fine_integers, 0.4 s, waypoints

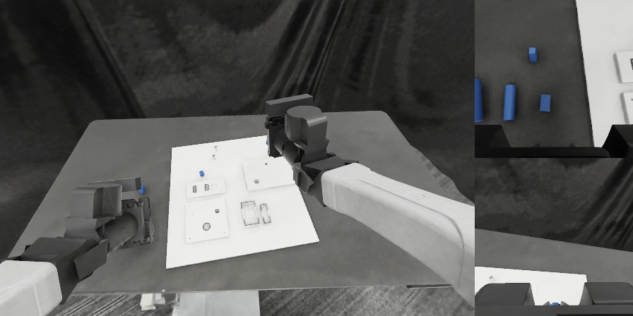R 535 -121 127, 92 17 -36, 18 -98 1, 12. L 332 226 30, 59 3 -81, 6 -100 0, 37. Camera 157 -11 544, 61 -2 -79, -6 -100 -2
53458,-12088,12693,-24983,-2409,-17217,1191,33241,22631,3045,-29673,-809,-9672,3711

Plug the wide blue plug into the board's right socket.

55360,-6779,10209,-25032,-3281,-16260,0,35712,23291,5542,-28751,-1530,-11817,3674
